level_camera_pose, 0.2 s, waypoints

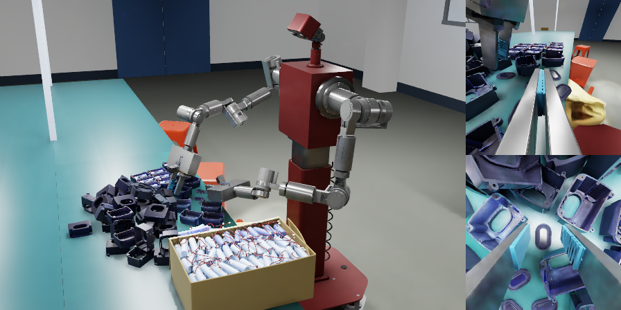R -232 789 1762, -33 90 -28, -65 0 76, 40. L -93 780 1761, -65 24 73, 75 0 66, 0. Camera 840, 0 34 94, 100 0 0
R442697690467590472435500576040 L477695690435524573575500566000

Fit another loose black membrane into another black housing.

R442698691467590472435500576039
